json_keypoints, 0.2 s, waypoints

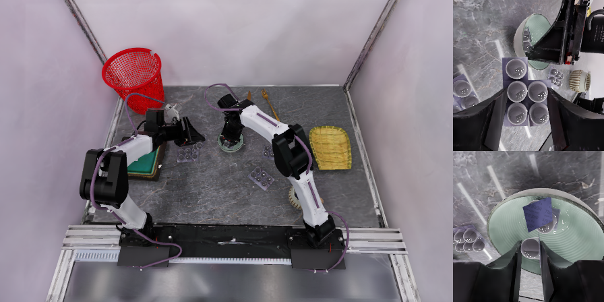R 382 19 49, 19 21 -96, -26 -93 -26, 22. L 361 129 116, 44 -76 -49, -22 -61 76, 50. Camera -170 -23 956, 49 4 -87, 2 -100 -4
{"right": {"points": [358.6, -5.9, 164.2, 387.0, 38.8, 54.5, 376.2, -0.2, 43.8]}, "left": {"points": [308.9, 220.2, 174.5, 353.6, 108.1, 142.4, 368.7, 150.9, 89.5]}}

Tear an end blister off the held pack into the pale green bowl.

{"right": {"points": [359.2, -11.8, 173.0, 389.3, 29.8, 62.9, 380.1, -5.2, 53.5]}, "left": {"points": [307.4, 219.3, 173.5, 352.5, 109.1, 138.6, 366.2, 147.7, 90.9]}}
